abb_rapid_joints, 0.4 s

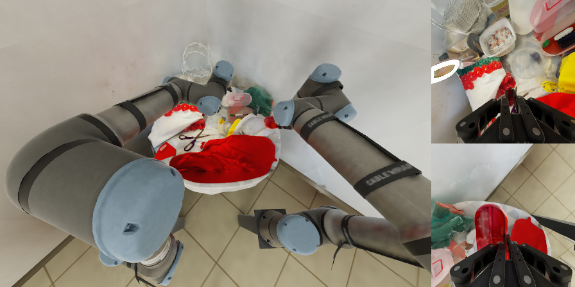R joints -82 -86 -114 -67 89 97, 464 -377 191, 4 -1 -100, -100 -2 -4, 5. L joints -112 -113 -89 -60 108 8, 597 16 168, 23 25 -94, -45 -83 -33, 14. Camera 78 -5 762, 46 -4 -89, -3 -100 3
T_ROB_R: MoveAbsJ [-81.9,-86.3,-114.1,-67.5,89.2,96.6], vmax, fine, tool0;
T_ROB_R: g_MoveTo 4.9;
T_ROB_L: MoveAbsJ [-111.8,-113.3,-89.5,-60.0,108.4,8.4], vmax, fine, tool0;
T_ROB_L: g_MoveTo 14.2;

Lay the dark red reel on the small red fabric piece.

T_ROB_R: g_MoveTo 0.0;
T_ROB_L: MoveAbsJ [-98.7,-103.4,-107.8,-55.7,102.8,41.4], vmax, fine, tool0;
T_ROB_L: g_MoveTo 0.0;
